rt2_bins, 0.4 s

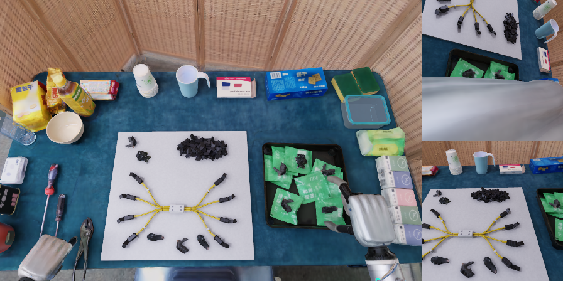R 314 -322 202, 39 59 -71, 87 2 50, 100, tips -29 63 140, -36 153 138, -48 81 99, -53 75 77, -67 75 62. L 175 392 44, -4 7 -100, 92 -38 -6, 47, tips 0 85 127, 16 126 148, 21 86 90, 34 80 75, 51 84 68. Camera 222 -29 840, 37 1 -93, 1 -100 0

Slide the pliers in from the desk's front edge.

0 128 128 128 128 128 128 0 128 128 128 128 128 128 128 128 128 128 128 128 128 128 128 119 122 127 139 122 71 121 128 128 128 128 128 128 128 128 128 128 128 128 128 128 128
